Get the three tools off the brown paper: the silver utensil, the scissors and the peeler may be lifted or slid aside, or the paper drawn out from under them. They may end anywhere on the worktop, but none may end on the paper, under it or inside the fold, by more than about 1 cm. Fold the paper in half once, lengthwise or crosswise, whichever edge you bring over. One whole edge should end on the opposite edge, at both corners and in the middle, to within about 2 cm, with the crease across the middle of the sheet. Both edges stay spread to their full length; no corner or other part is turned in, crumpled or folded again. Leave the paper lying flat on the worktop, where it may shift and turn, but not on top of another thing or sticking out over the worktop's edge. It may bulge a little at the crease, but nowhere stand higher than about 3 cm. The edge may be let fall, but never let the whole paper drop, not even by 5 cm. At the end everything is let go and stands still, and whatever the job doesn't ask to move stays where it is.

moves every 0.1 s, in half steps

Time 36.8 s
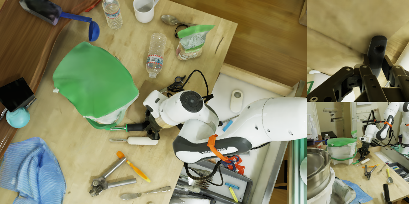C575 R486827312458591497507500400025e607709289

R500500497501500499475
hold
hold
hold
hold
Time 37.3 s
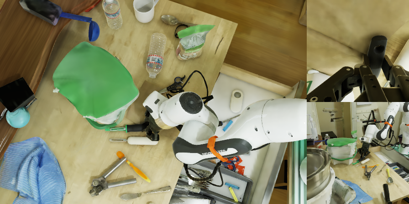C575 R486827312458591497506500400025e607709288

hold
hold
hold
hold
R508474497
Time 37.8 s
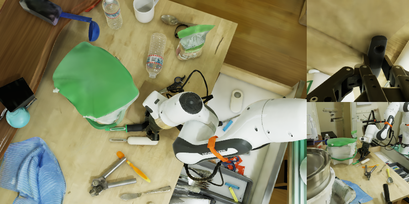C575 R486827312458591497507500400025e608708288

R514446494
R534432475
R552424456500502500490
R557440455
R572462439
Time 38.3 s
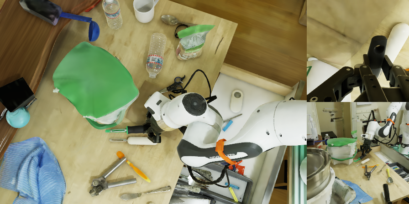C575 R487818309458591497506500400025e612705285

R582482432499504499490
R591494427
R572494445
R572496445
R574498444504504504490
